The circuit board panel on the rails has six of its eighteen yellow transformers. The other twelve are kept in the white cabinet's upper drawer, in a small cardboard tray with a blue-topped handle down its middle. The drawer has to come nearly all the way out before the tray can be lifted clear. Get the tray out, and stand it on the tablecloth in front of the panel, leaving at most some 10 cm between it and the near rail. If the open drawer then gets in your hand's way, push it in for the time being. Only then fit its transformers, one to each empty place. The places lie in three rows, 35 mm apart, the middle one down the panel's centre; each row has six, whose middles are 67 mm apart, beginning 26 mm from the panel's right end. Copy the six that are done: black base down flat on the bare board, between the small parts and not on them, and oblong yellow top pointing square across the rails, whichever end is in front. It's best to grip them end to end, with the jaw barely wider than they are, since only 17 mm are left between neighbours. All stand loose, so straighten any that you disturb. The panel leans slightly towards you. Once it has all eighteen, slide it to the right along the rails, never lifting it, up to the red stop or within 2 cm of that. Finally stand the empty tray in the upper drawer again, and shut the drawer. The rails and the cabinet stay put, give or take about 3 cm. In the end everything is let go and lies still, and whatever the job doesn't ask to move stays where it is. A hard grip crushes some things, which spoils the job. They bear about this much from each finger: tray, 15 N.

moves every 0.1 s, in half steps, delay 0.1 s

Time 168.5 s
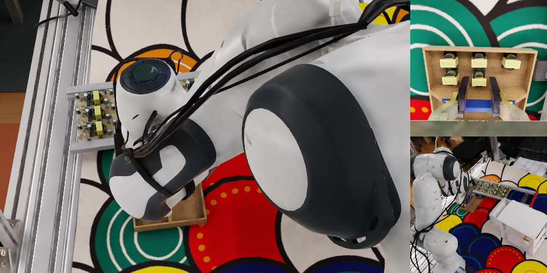C558 R484722357500600499483501599020e536575299

R498500502500500500492
R500500500500500500494
R500500500500500500494
R500500500500500500494
R500486500500500500504
R500470500
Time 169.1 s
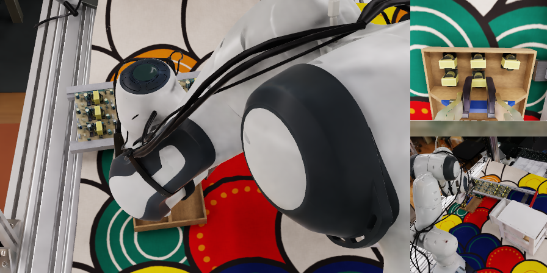C558 R484722357499600500484500599017e536575298

R500432498
R502406496
R516416524502498500500
R527442553
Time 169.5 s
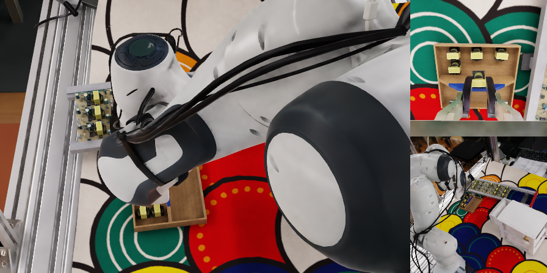C558 R484708358500600501484499599017e539569292

R535484571502500500500
R531498569504500500500
R523504558
R525502560504498502500
